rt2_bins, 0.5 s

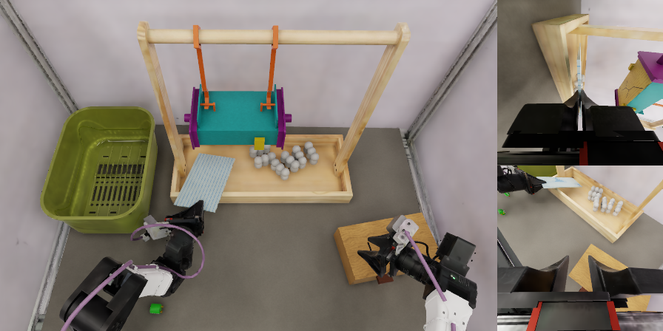R 274 -301 199, 63 68 -37, 73 -68 -2, 42. L 425 139 97, 96 5 -27, 27 2 96, 4. Camera 4 -2 1050, 50 0 -86, 1 -100 1

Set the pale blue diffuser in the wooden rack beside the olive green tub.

0 124 135 126 135 122 133 128 136 129 119 129 131 129 255
